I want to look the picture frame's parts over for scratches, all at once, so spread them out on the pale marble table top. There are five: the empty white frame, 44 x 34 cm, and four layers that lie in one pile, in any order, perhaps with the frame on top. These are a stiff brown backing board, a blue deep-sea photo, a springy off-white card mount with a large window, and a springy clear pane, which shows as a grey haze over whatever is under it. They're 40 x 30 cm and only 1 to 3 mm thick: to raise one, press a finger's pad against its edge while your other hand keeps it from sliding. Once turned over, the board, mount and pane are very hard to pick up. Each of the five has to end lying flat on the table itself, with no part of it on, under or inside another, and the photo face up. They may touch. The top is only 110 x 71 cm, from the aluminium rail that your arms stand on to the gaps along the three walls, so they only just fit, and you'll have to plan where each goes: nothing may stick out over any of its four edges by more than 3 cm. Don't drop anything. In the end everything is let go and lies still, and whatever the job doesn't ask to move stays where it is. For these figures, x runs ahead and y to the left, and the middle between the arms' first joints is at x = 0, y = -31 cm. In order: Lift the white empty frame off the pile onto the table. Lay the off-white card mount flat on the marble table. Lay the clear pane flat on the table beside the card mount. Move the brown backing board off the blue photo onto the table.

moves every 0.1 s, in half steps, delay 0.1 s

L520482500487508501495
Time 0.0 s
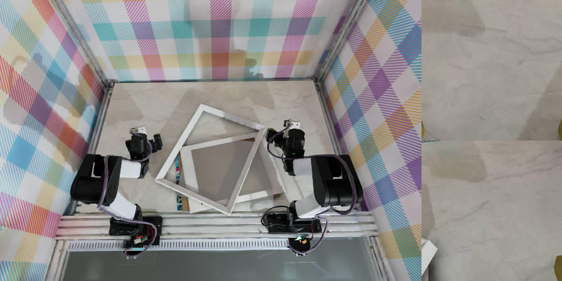C559 R574719391504545589600507493093 L418725387480550584597500523093

L540464497472516503495
L557442500462522504492
L566430502459526504494
L567462485448528507492
L564494468439528510495
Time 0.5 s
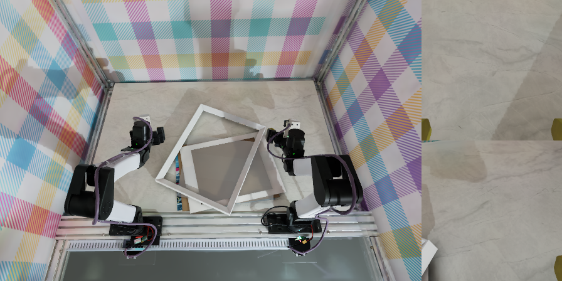C559 R574719391504545589600507493093 L427714390488560579599502514082

L562510461436528510494
L564516462436528510500
L565528463436530510495
L565530463438530511500
L567528465439530510495
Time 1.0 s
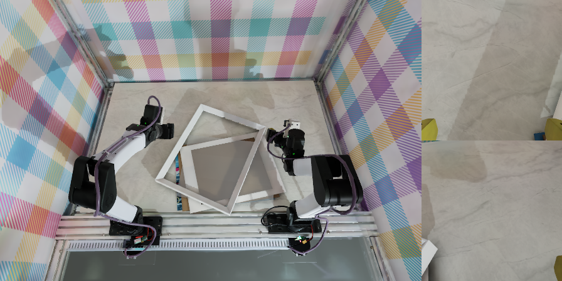C559 R574719391504545589600507493093 L440712389497582558600506496074

L567522465442530510500
L564520465442530510495
L562520461442530510500
L557524461442530510495
L551528458439530510500
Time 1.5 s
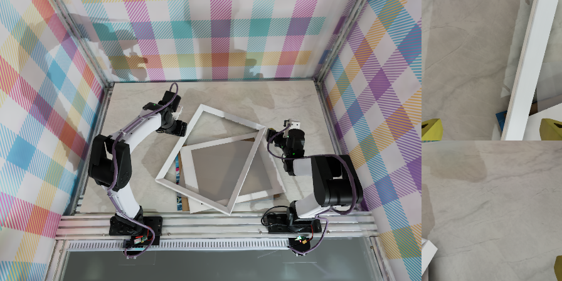C559 R574719391504545589600507493093 L454715389502595532597506477066

L531534452443528508500
L517536446446526508500
L503532449458520508500
L500524463467516507500
L500514472479512504500
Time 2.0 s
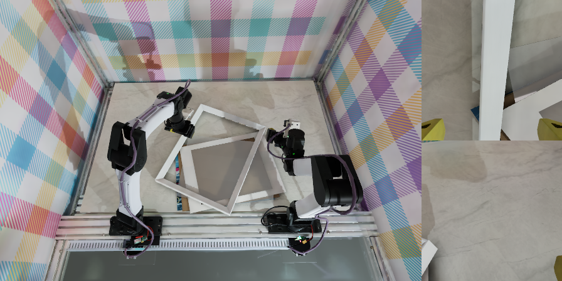C559 R574719391504545589600507493093 L461721387501600508593501464064

L499506476484510504500
L497502477486508503500
L497500477487506504500
L499500479489506503500
L497502480489504503500
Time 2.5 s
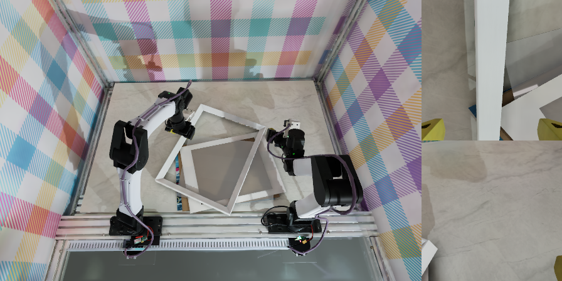C559 R574719391504545589600507493093 L461722386501600504592501461064

L499502482489504503500
L500502486492504503500
L500502492
L500502494
hold
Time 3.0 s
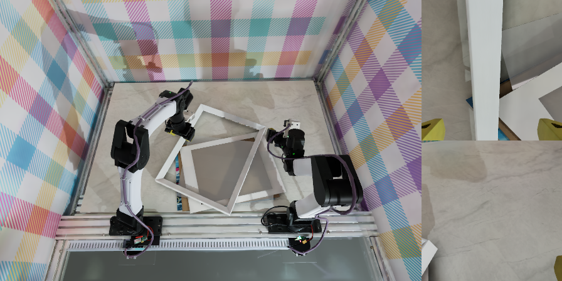C559 R574719391504545589600507493093 L461722384500600499591500459064

hold
hold
L503520514506498497495
L504540524510500496495
L501554521510500496492
L499564513506498497495
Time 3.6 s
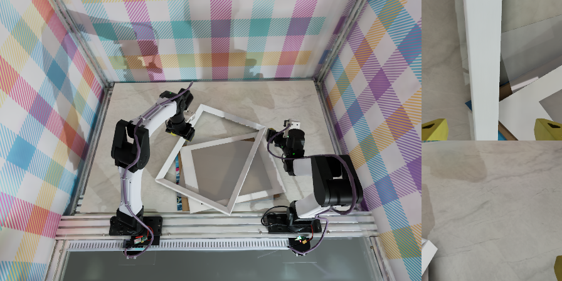C559 R574719391504545589600507493093 L461723384500600500591500459060

L493560504501498499490
L493552501500498500493
L494534503
L496522504
L496514507
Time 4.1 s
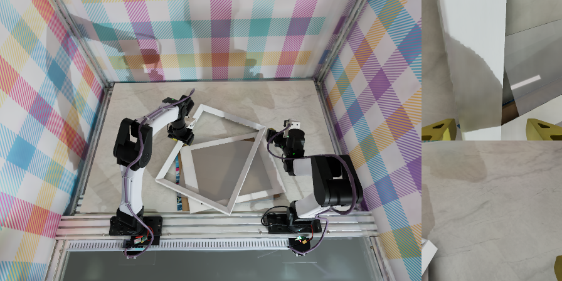C559 R574719391504545589600507493093 L461732383499600497591500459048

L496512507
L496512507
L494512506
L496510504
L496506504
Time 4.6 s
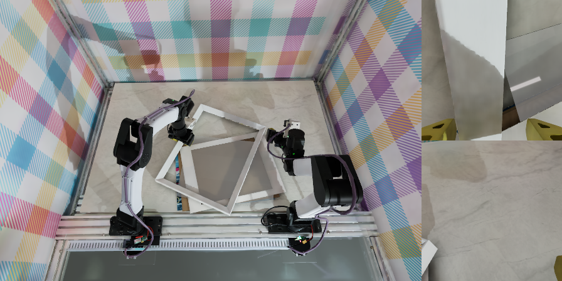C559 R574719391504545589600507493093 L461734383499600498591500459048

L497500506
L499498504
L497498503
hold
hold
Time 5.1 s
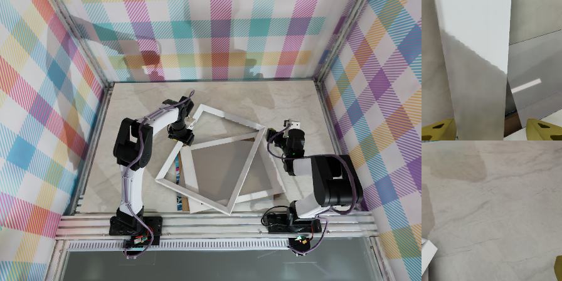C559 R574719391504545589600507493093 L461734384500600499591500459048

hold
L499498499500500500460
L499498499500500500460
L500498500500500500471
L501498499500500500473
L500498500500500500473
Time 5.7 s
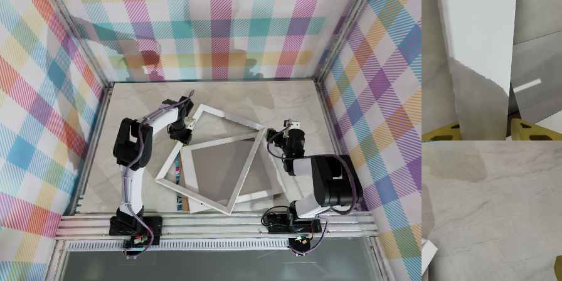C559 R574719391504545589600507493093 L460734384500600499591500459027

L500498500500500500473
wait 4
L492474486494498503490
L485452473487496504490
L483430486494494503490
L484412501501492499490
L491422508506492497490
L501432510508494494490
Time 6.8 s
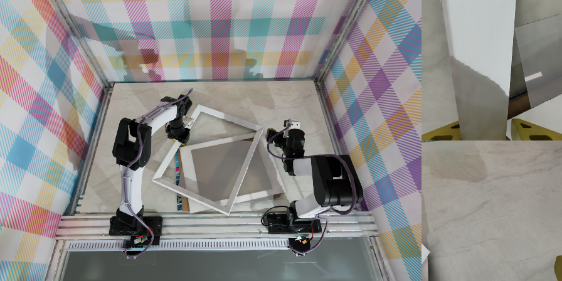C559 R574719391504545589600507493093 L458731383497600496592501460027

L507442504507496493490
L508446500507496493490
L510446501507496493490
L510448501507496493490
L510452504507498493490
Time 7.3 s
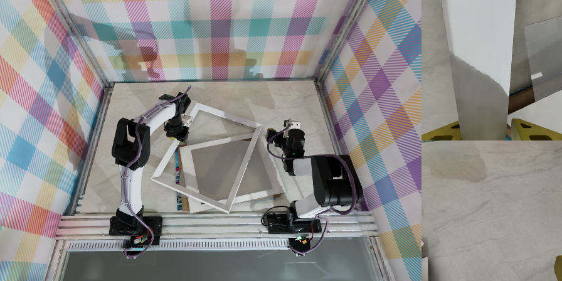C559 R574719391504545589600507493093 L457728384496600496592502462027

L510466504506498494490
L508488500
L507504496
L506510494
L506510497
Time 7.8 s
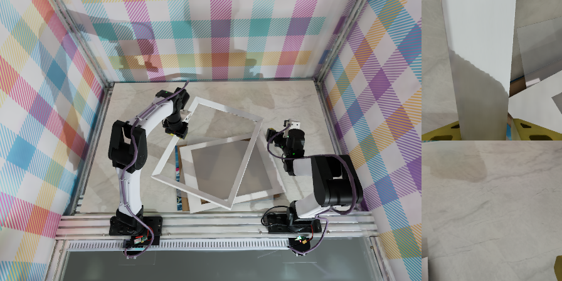C559 R574719391504545589600507493093 L457722385498600500593502463027

L504510499
L504510499
L501510499
L500510500
L500510500
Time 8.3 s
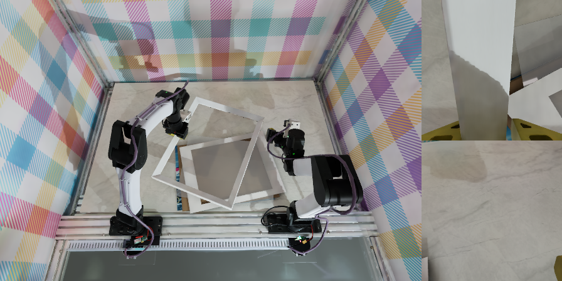C559 R574719391504545589600507493093 L458722384499600500593501463027

L500510500
L500510500
L500508500
L500508500
L500508500
L500508500
L500508500
L499508501
L500506503
L500504503
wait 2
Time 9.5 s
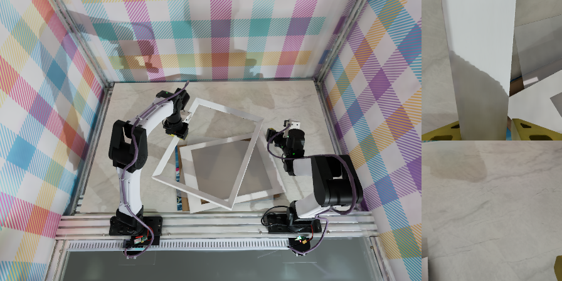C559 R574720391504545589600507493093 L458723384499600499593500463027

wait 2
L473498499500484500490
L448496496500468500490
L425494493501454499490
L411482496504446499490
L417464504510444499490
L428452507514446497490
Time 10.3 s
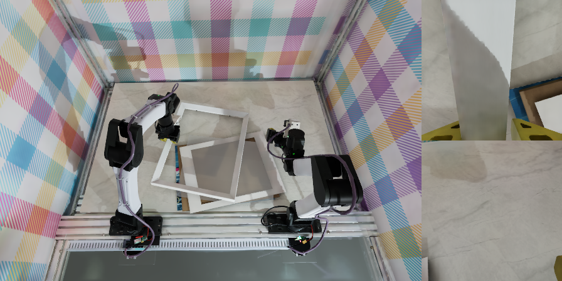C559 R574720391504545589600507493093 L446728381498600492599501483027

L436450507516448499490
L436456501513448499490
L439462501513446499490
L442464501511446500490
L446464506513444501490
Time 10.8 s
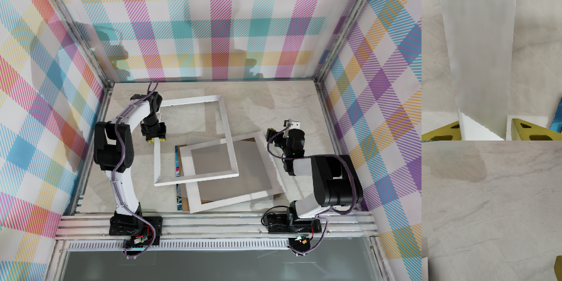C559 R574720391504545589600507493093 L433726381499600493599502517027

L452462508514444500490
L455462508514444500490
L456462510514444500490
L460462514514444503490
L463462517514444503490
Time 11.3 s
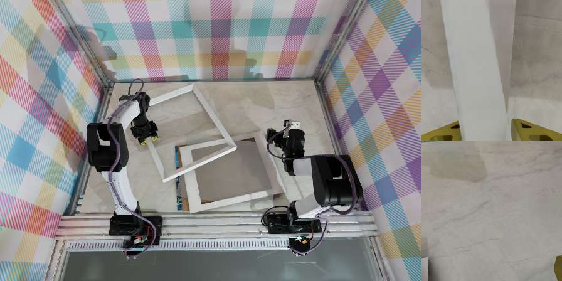C559 R574720391504545589600507493093 L423726381500600493587503549027

L467462521514444503490
L467462527514442503490
L469466534513442504490
L470468541514442506490
L474476545511442506490
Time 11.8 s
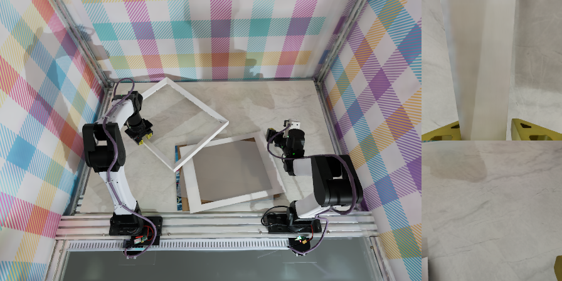C559 R574720391504545589600507493093 L418725383501600495566503575027

L477490542507442504490
L477498545504440504490
L476500547504440504490
L476496552506440506490
L476494558507440507490
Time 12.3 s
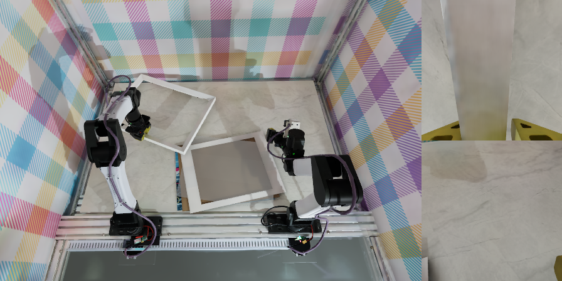C559 R574720391504545589600507493093 L417727389503600496537503593027

L477496565508440509490
L476498569511440509490
L477506559511452509490
L476510549510466510490
L476516535510480510490
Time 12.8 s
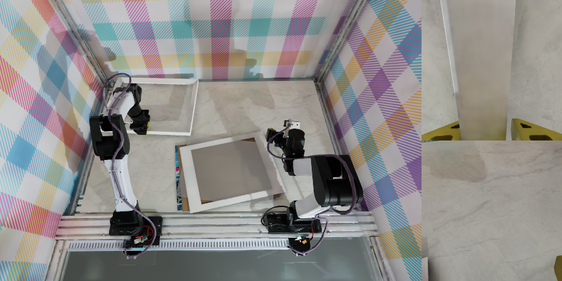C559 R574720391504545589600507493093 L416731398504600497505503600027

L477518528510488510490
L479520516504494510490
L477526503501496510490
L477522500499496510490
L479518499499496510490
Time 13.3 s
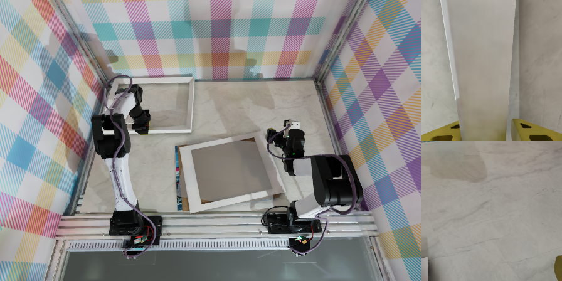C559 R574720391504545589600507493093 L416734401504600500500500600027

L480512497497498508490
L480512497497498508490
L480512497497498508490
L480512497497498508490
L482510496497498508490
L484506496497498506490
L489504494
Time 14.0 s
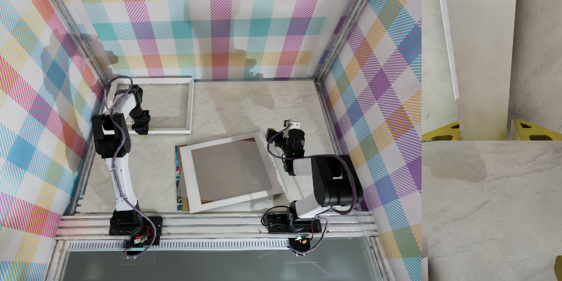C559 R574720391504545589600507493093 L415736401502600500500500600027

L492504494
L492504494
L492504494
R496500484487494501493 L496502487494498503529
R492500469472488503493 L501500482489498503529
R487494456462484504488 L501484467483498503531
R483486455459480504492 L507468453477500503507
R480498449452478506488 L506430492496504501500
